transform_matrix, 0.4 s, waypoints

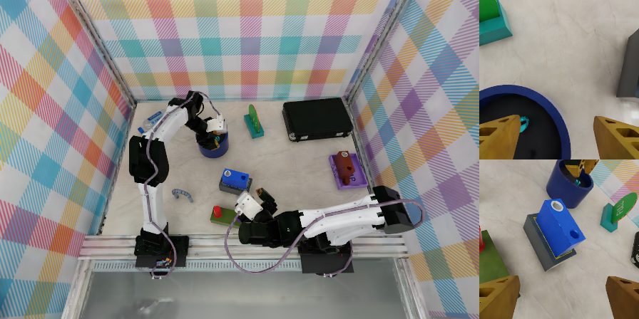R 116 -28 185, 79 35 -50, 58 -69 44, 69. L 406 102 136, 0 -57 -82, -100 2 -1, 59. Camera -172 1 967, 50 1 -87, -1 -100 -1
right matrix: 0.191 0.579 0.793 0.116 0.638 -0.687 0.348 -0.028 0.746 0.439 -0.500 0.185; gripper: 0.069
left matrix: -0.027 -1.000 -0.004 0.406 -0.824 0.025 -0.566 0.102 0.566 -0.012 -0.824 0.136; gripper: 0.059

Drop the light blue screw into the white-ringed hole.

right matrix: 0.191 0.578 0.793 0.116 0.639 -0.686 0.347 -0.028 0.745 0.441 -0.500 0.185; gripper: 0.070
left matrix: 0.077 -0.996 0.039 0.447 -0.858 -0.086 -0.507 0.112 0.508 0.005 -0.861 0.129; gripper: 0.060
